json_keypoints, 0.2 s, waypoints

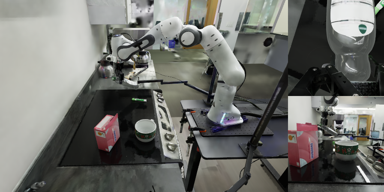R 702 -275 164, 4 -8 -100, -43 90 -9, 56. Camera 533 835 670, -2 -86 -50, -100 2 0
{"arm": {"points": [697.3, -265.2, 283.6, 718.9, -309.5, 167.8, 685.9, -241.3, 160.6]}}

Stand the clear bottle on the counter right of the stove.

{"arm": {"points": [698.1, -302.6, 291.8, 729.1, -322.4, 176.1, 714.4, -289.2, 172.2]}}
